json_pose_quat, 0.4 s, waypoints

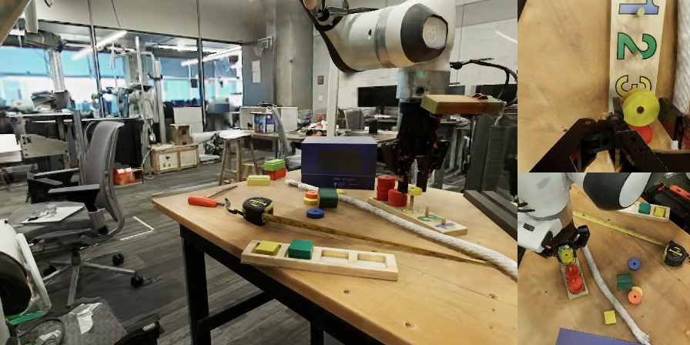R 698 -12 61, 0 0 -100, -92 40 0, 36. Camera 63 -305 233, 62 75 -21, 77 -64 -2
{"arm": {"position": [0.698, -0.012, 0.061], "rotation": [0.002, 0.547, -0.837, -0.001], "gripper": 0.036}}

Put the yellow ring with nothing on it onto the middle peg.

{"arm": {"position": [0.696, -0.013, 0.053], "rotation": [0.002, 0.547, -0.837, 0.001], "gripper": 0.000}}
